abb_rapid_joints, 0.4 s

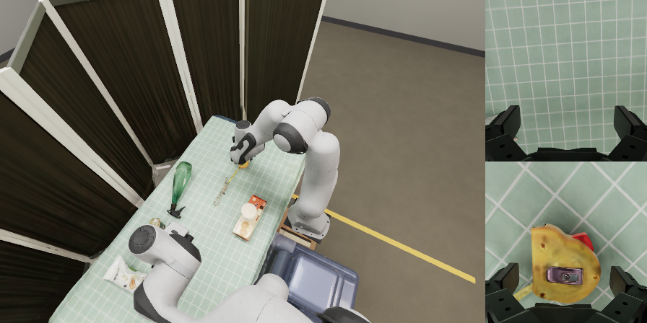R joints 0 13 -14 -146 8 159 -21, 433 -374 39, 0 0 -100, -71 -70 1, 85. L joints 0 -39 1 -153 0 113 44, 331 252 293, -2 -2 -100, -100 -3 2, 85. Camera 66 245 1159, 28 -46 -84, -86 -51 0
T_ROB_R: MoveAbsJ [-0.1,13.3,-14.3,-146.5,8.3,159.0,-21.3], vmax, fine, tool0;
T_ROB_R: g_MoveTo 84.9;
T_ROB_L: MoveAbsJ [-0.5,-39.4,1.1,-153.5,-0.4,113.1,44.1], vmax, fine, tool0;
T_ROB_L: g_MoveTo 85.0;

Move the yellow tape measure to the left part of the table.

T_ROB_R: MoveAbsJ [-1.3,16.2,-13.0,-145.9,10.5,161.1,-23.3], vmax, fine, tool0;
